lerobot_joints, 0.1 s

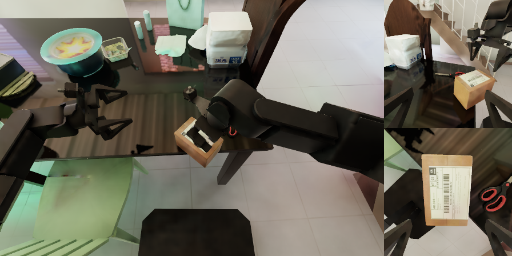R joints -44 23 74 -112 -45 -29 88, 449 -20 152, 12 17 -98, 76 -64 -2, 99. L joints 12 -39 -10 78 31 -71 7, 502 211 197, 32 -95 -3, -95 -32 1, 99. Torso joints 38. Base. Camera 217 26 577, 50 0 -87, 0 -100 0
{"right_j1.pos": -43.9, "right_j2.pos": 23.5, "right_j3.pos": 74.1, "right_j4.pos": -112.3, "right_j5.pos": -44.7, "right_j6.pos": -28.9, "right_j7.pos": 88.5, "right_grip.pos": 99, "left_j1.pos": 12.1, "left_j2.pos": -38.5, "left_j3.pos": -9.6, "left_j4.pos": 78.1, "left_j5.pos": 31.4, "left_j6.pos": -71.5, "left_j7.pos": 6.9, "left_grip.pos": 99, "t1.pos": 38.1, "forward.pos": 0.0, "left.pos": 0.0, "turn_left.pos": 0.0}

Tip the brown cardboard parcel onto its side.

{"right_j1.pos": -46.1, "right_j2.pos": 21.8, "right_j3.pos": 77.3, "right_j4.pos": -109.4, "right_j5.pos": -45.6, "right_j6.pos": -31.2, "right_j7.pos": 87.7, "right_grip.pos": 99, "left_j1.pos": 12.1, "left_j2.pos": -38.5, "left_j3.pos": -9.6, "left_j4.pos": 78.1, "left_j5.pos": 31.4, "left_j6.pos": -71.5, "left_j7.pos": 6.9, "left_grip.pos": 99, "t1.pos": 38.1, "forward.pos": -0.1, "left.pos": -0.1, "turn_left.pos": 0.0}
